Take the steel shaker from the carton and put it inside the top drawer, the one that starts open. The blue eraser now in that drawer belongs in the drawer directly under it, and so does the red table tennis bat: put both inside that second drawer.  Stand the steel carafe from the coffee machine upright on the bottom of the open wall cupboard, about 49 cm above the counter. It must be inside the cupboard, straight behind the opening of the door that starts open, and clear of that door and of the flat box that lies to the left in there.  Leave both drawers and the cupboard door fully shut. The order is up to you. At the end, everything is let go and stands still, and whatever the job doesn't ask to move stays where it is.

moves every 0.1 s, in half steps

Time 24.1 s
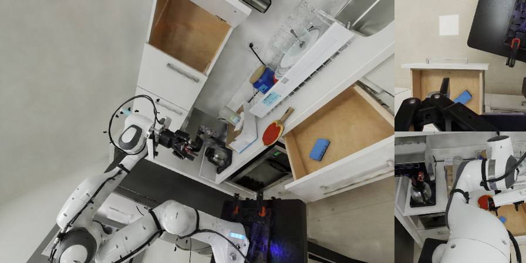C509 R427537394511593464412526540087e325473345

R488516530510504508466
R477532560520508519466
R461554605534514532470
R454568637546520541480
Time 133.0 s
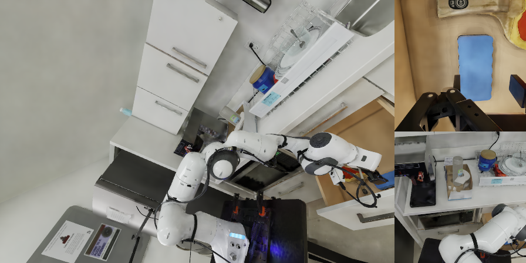C509 R495713387495600508546495589063e436553385

R451312482567508543500
R452318475570508540500
R453354472561504530460
R457392473550502521460
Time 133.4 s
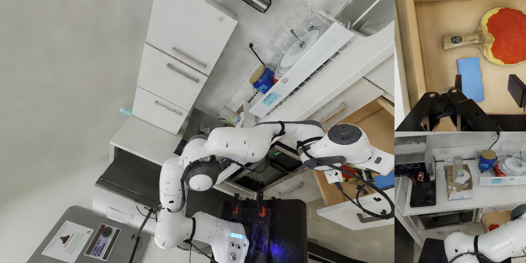C509 R489688382477590538553479582055e436533364

R450420449547496507460
R442434426549492497460
R433442390554492490460
R430442360558492485470
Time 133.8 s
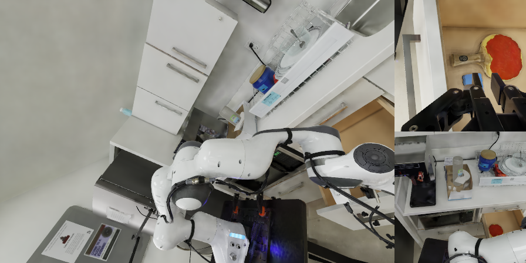C509 R479679370474579555551463578015e431528348

R442468363558496481480
R458494378553498477490
R485552416536504472500
R507606447522510468500
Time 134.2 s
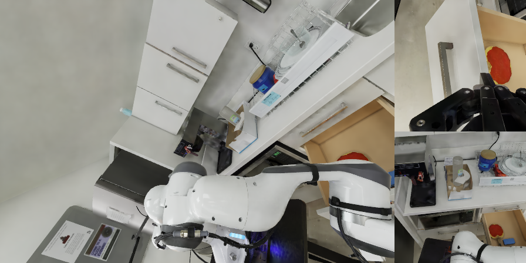C509 R468678350480568571547443568000e422532331

R522626483512512470500
R534630501507512473500
R543602511505510478500
R550572515502506484500
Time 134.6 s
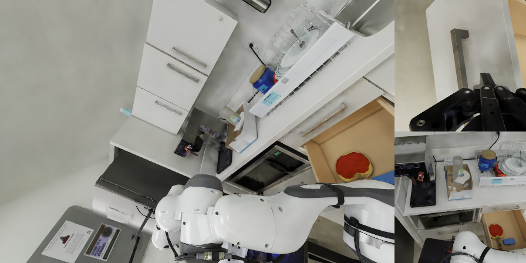C509 R468693352489567574544437564000e420544327

R554544516501506487500
R554528516500504489500
R551522519499504491500
R547522522499504491500
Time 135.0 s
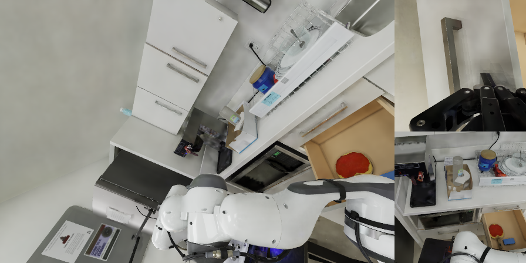C509 R472695357491567574543435563000e421548329

R545524523500504494500
R541524526500504496500
R551522545502508494500
R558524563502512494500
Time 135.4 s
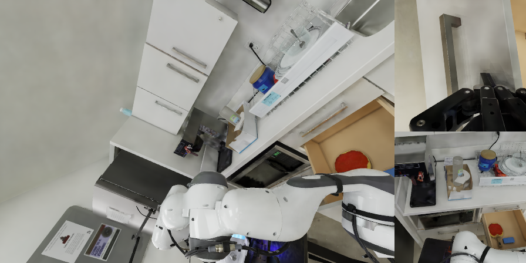C509 R474696361491567574541435564000e423548331

R576522599503516493500
R587520629504520491500
R595518652504520491500
R597514662504522491500e535534571
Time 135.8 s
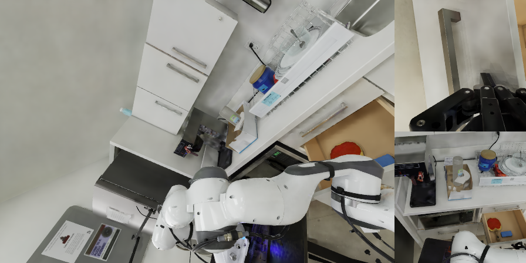C509 R483697378498567575543433561000e426550336

R597514662503522493500e535538577
R595514657503520493500
R592514649503520493500
R591514644505520493500
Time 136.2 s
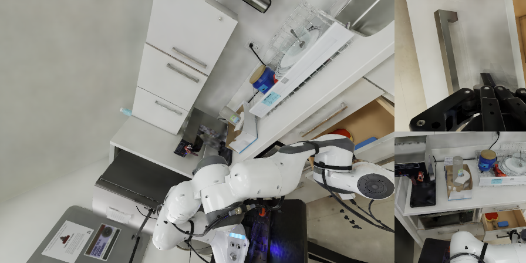C509 R494697403505567574545432558000e431552347

R589516630507522494500
R587516619507522494500
R579518596505518493500
R571518575504514495500e507552572
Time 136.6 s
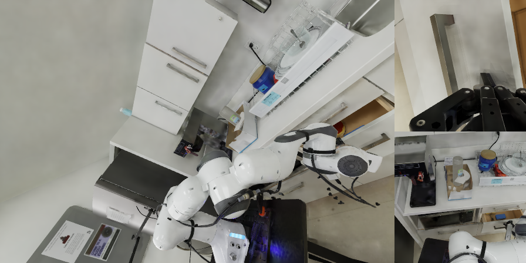C509 R502696423510565575547430554000e433557356

R566520560503512497500e505548571
R563520550502510496500
R564520549502508496500
R564520549502508496500
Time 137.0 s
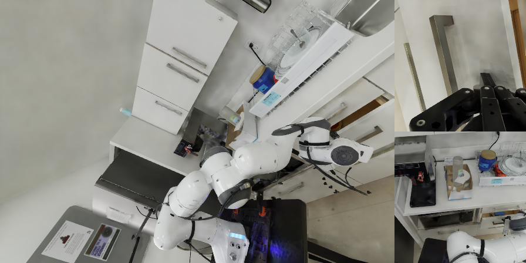C509 R507696433511565575547430553000e434559364

R559520540502508496500
R556520532502508496500e493544562
R550518521503508497500e495540554
R544518514503508499500
